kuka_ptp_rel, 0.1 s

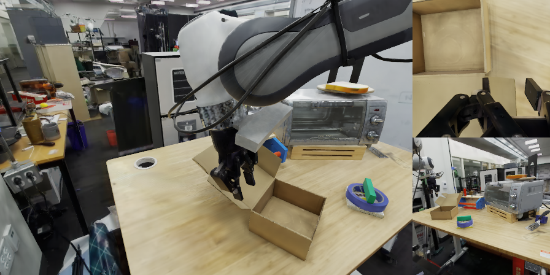R joints 21 38 21 -76 -17 95 26, 535 368 165, -19 -24 -95, -30 94 -17, 44. Camera 266 634 475, 76 -47 -44, -52 -85 0

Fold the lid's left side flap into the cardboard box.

PTP_REL {A1 0.40, A2 0.80, A3 -0.11, A4 1.31, A5 -0.09, A6 -0.70, A7 -0.02}
GRIP(44.3)
